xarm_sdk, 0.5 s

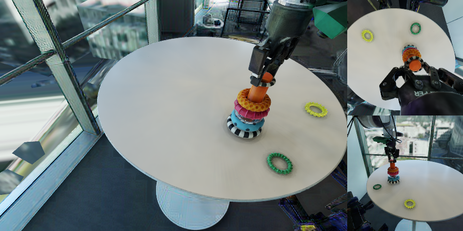R 513 119 186, 0 0 -100, -15 99 0, 60. Camera 277 501 449, 61 -33 -72, -47 -88 1
arm.set_servo_cartesian([513.4, 119.3, 186.2, 179.8, -0.2, -171.5])
arm.set_gripper_position(578)

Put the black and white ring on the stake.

arm.set_servo_cartesian([510.5, 117.9, 169.2, 179.9, -0.1, -171.3])
arm.set_gripper_position(452)
